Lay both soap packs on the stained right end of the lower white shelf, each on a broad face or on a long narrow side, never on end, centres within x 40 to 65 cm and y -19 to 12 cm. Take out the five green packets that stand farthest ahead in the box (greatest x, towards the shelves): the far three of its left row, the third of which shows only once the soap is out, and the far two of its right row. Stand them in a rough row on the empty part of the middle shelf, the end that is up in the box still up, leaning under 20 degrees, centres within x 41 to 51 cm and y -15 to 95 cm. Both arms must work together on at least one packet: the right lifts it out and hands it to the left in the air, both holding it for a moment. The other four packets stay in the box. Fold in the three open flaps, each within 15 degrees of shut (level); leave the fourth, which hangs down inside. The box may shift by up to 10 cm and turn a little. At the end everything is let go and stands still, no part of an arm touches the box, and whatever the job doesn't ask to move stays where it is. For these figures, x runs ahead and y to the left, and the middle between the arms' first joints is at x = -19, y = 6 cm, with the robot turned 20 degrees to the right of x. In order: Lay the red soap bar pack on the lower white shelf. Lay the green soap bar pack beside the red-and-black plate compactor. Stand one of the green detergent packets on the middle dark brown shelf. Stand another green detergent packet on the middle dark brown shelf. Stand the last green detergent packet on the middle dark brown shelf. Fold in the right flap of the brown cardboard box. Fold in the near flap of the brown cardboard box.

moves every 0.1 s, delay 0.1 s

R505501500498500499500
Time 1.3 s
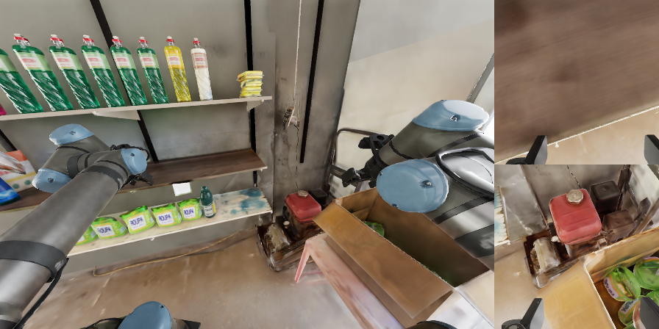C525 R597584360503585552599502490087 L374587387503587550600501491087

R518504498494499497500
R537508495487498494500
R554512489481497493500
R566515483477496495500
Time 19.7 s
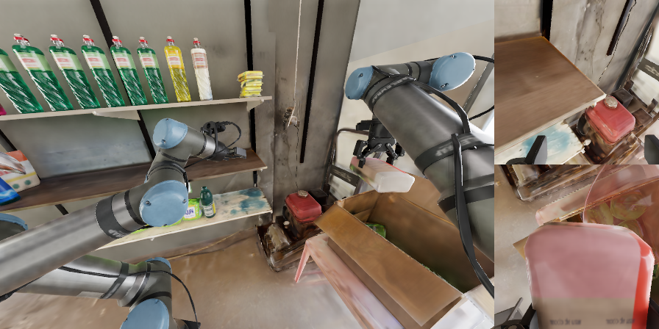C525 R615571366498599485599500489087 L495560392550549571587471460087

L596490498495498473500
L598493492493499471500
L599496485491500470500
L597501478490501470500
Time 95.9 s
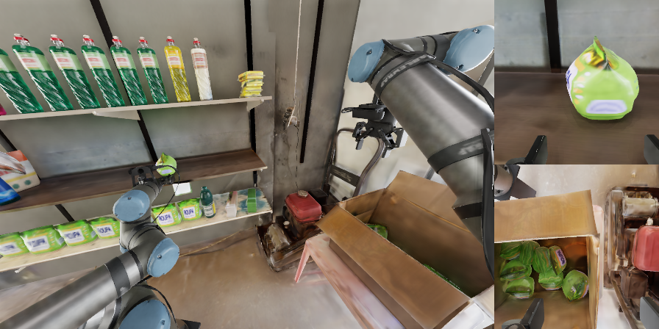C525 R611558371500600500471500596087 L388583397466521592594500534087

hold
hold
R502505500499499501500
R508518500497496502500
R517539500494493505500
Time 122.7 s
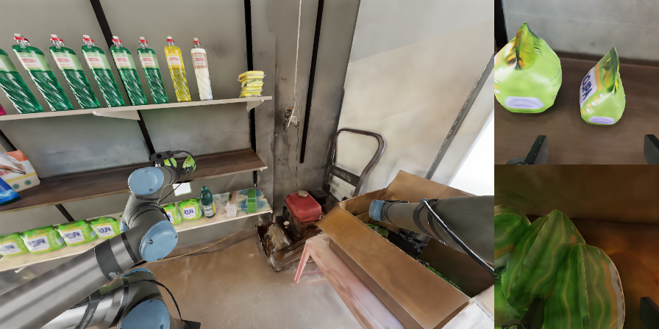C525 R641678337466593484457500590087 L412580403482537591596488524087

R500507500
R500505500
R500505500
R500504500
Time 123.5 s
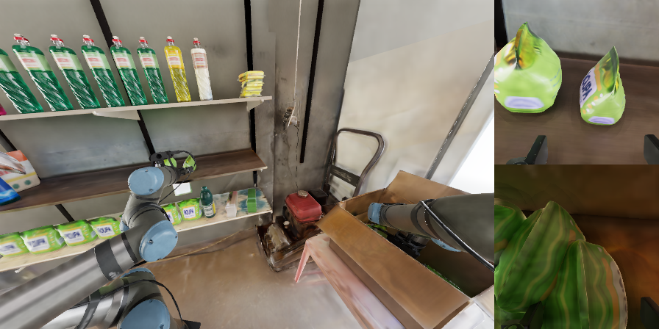C525 R642682337466593484457500590087 L412580403482537591596488524087

R499504500
R499504499
R499505499
R499506500
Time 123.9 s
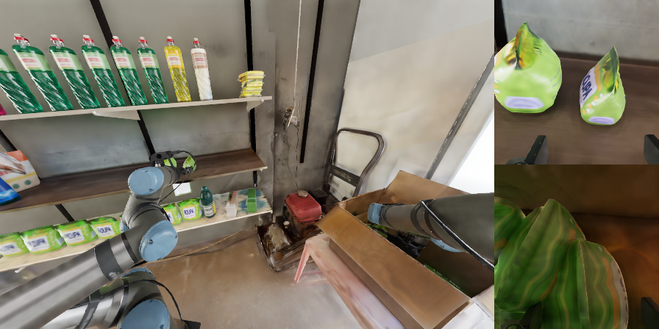C525 R642682337466593484457500591088 L412580403482537591596488524087

R499506500
R499504500
R499503499
R499504499
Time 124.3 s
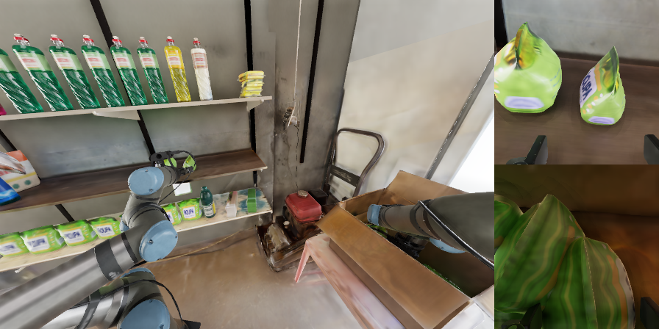C525 R642684337466593484457500590087 L412580403482537591596488524087

R499504499
R499503499
R499502499
R499502499
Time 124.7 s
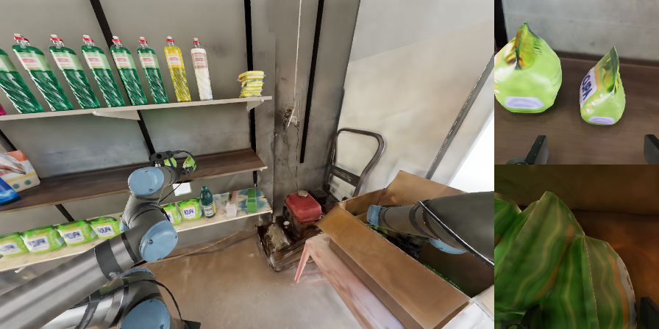C525 R642684337466593484457500590087 L412580403482537591596488524087

R499502499
R499501499
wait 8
R499499499499500501460
R499497499499500501460
R499497499500500500460
R500498500500500500460
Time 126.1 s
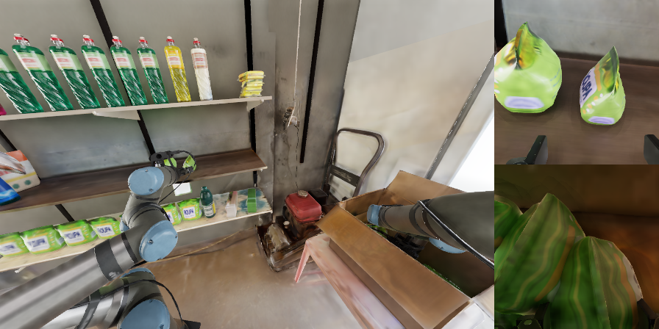C525 R641684337465592483457500590066 L412580403482537591596488524087

R500498500500500500460
R501499501500500500460
R501499501500500500460
hold
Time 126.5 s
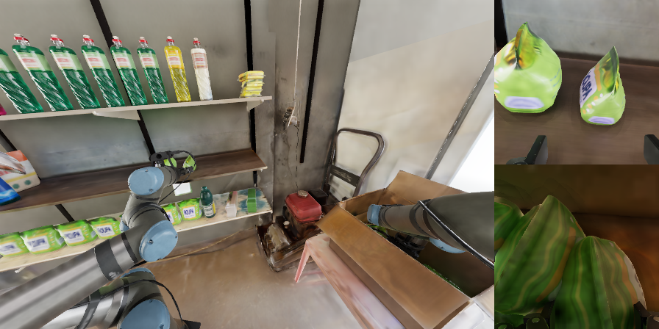C525 R641684337465592484458500591064 L412580403482537591596488524087

R500491502
R500471507
R499444512
R496421514
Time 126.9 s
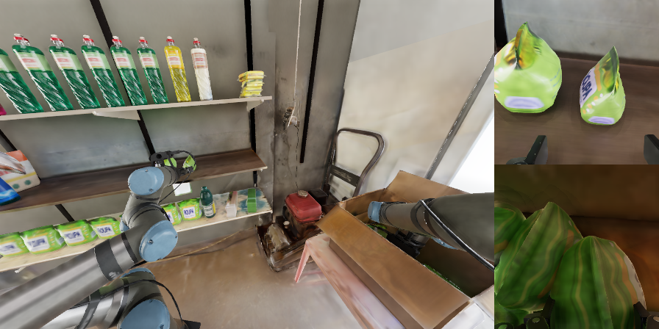C525 R641675339465592483458501591064 L412580403482537591596488524087

R492414509
R490420504
R491444499
R495473500
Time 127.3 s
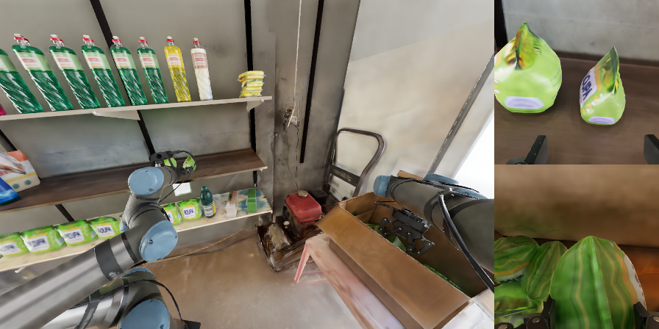C525 R638647341465592483458500591064 L412580403482537591596488524087

R498493500
hold
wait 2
R499494505
R497479516501501499490
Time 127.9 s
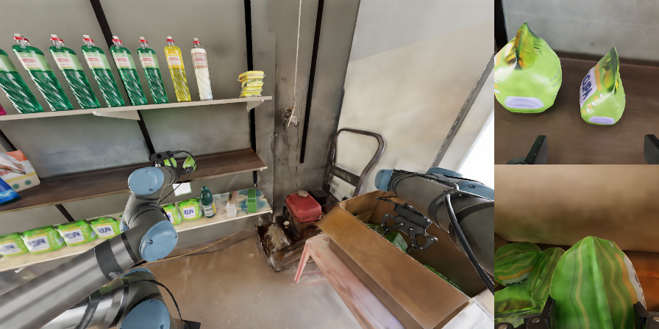C525 R638645341465592483458500591064 L412580403482537591596488524087

R492458532501502499490
R485437544500504499490
R476421551500505500490
R468410550500505500490
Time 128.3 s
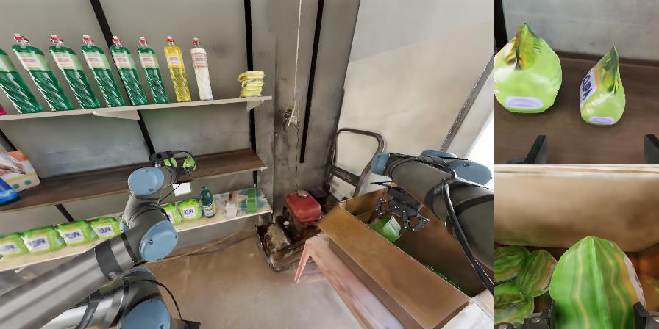C525 R633625355466593485461500592064 L412580403482537591596488524087

R461405545500505500490
R457406536500505500490
R456413526500505501490
R460425516500505501490
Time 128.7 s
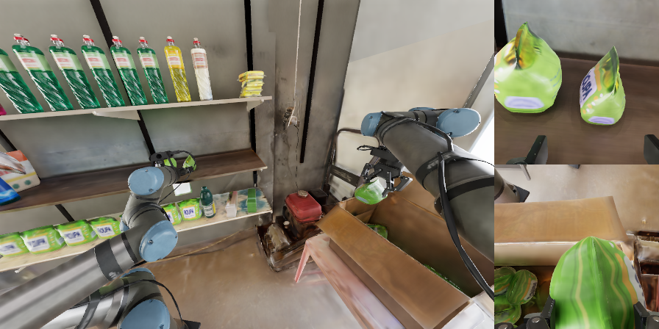C525 R619591369465593488467500594064 L412580403482537591596488524087

R467442508499504501490
R479464503
R490485501
R498497501
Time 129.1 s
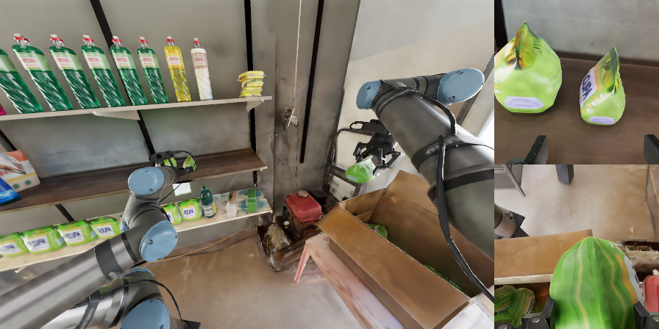C525 R610575371463592489471500596064 L412580403482537591596488524087

hold
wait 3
L511498504499502500500
L543493513498510500500
L591486525496522501500
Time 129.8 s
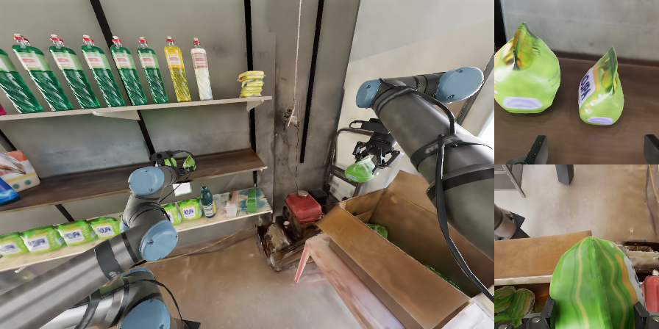C525 R610575371463592488471500596064 L417579405485538591597488521087

L641481529495534503500
L604486519497525502500
L629486510497530503500
L662485497498538503500
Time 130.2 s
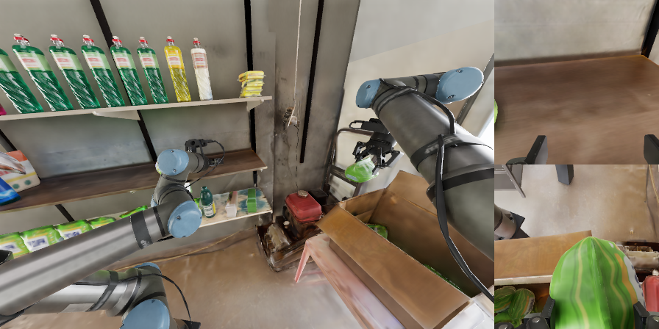C525 R610575371463592488471500596064 L456574412514542590599491489087

L648488496498534503500
L653492478499535503500
L670494456500540503500
L653494459501536502500
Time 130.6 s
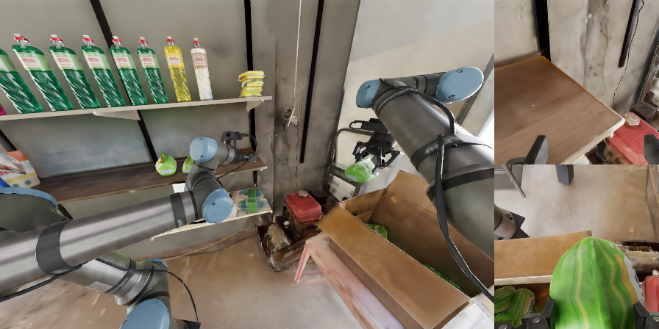C525 R610575371463592488471500596064 L520569405554545571581494442087

L639500444502534501500
L636502430503534500500
L621502436503530501500
L594506438503525500500
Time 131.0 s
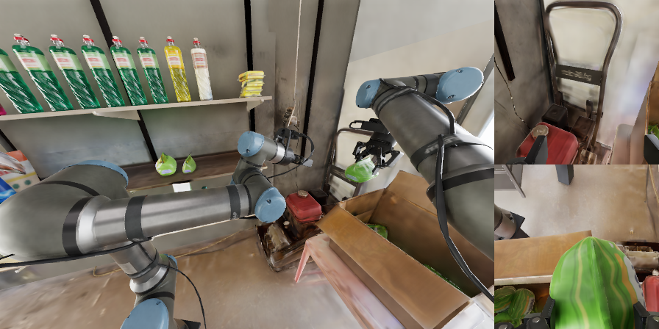C525 R610575371463592488471500596064 L570570382579544543549497413087

L575506443503521500500
L575506441502521499500
L533504473501510500500
L508501494
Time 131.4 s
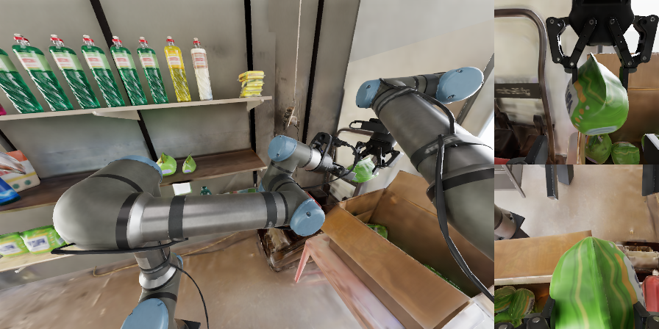C525 R610575371463592488471500596064 L591571366586543527530499405087

hold
hold
hold
L512505504
L539516512
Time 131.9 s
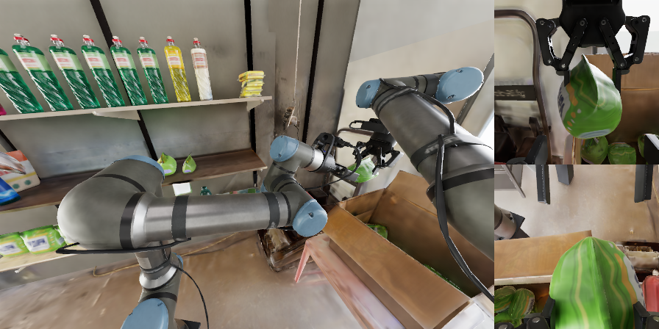C525 R610575371463592488471500596064 L592572366586543526529500404087

L562528520
L558529519
L531518510
L509505503
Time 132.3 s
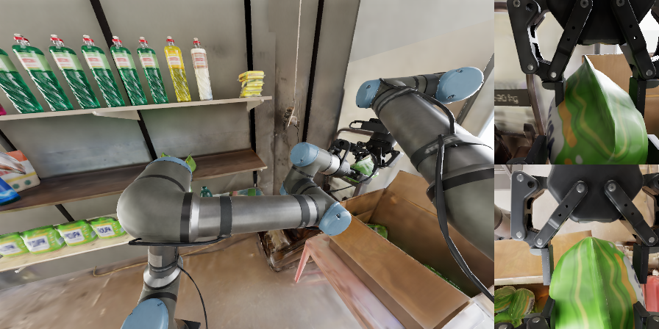C525 R610575371463592488471500596064 L610581372586543526529500404087

hold
hold
hold
hold
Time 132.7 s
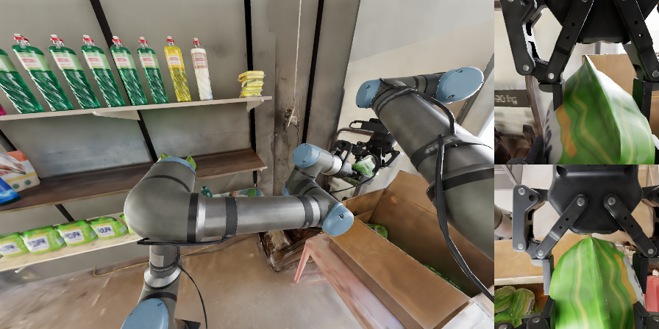C525 R610575371463592488471500596064 L611580372586543526529500404087

L500501500500500500460
L501501500500500500460
L501501500500500500460
L500501500500500500460
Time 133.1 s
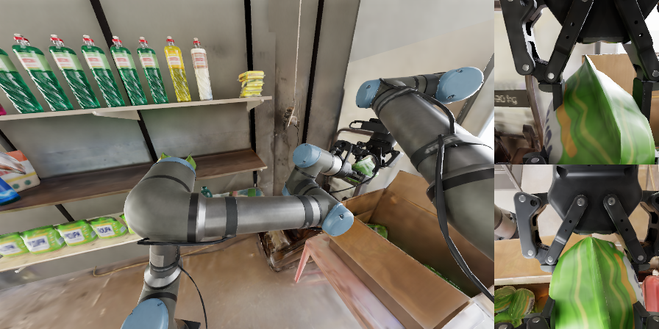C525 R610575371463592489471500596064 L611581372586543526529500404060

L500500500500500500460
L500500500500500500460
L500500500500500500460
R500499500500500500524
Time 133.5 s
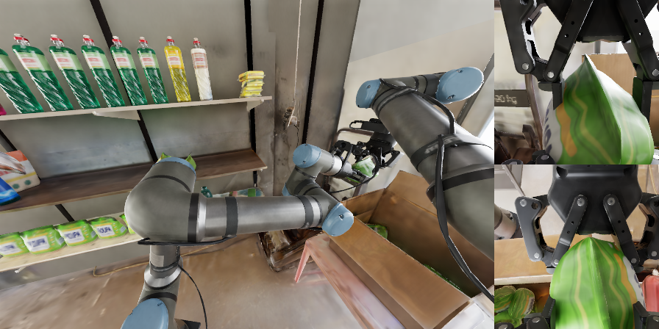C525 R610575371463592488471500596063 L611581372586543526529500404058

R500499500500500500524
R500499500500500500524
R500499500500500500519
R500499500500500500505
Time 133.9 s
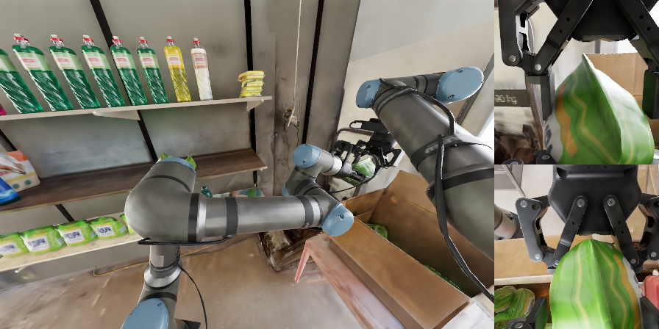C525 R610575371463592488471500596087 L611581372586543526529500404057

hold
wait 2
R502496501
R507484503
R512470504
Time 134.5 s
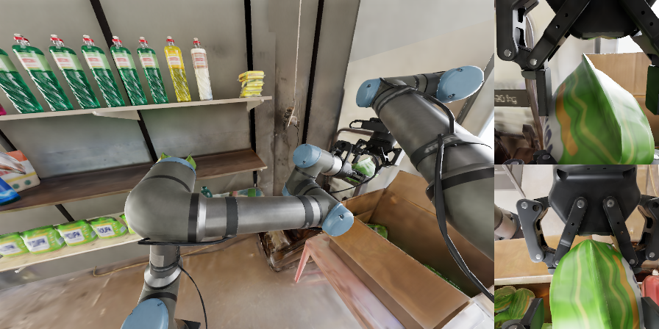C525 R610573371463592488471500596087 L611581372586543526529500404057

R516462503
R515465501
R511476500
R505490500
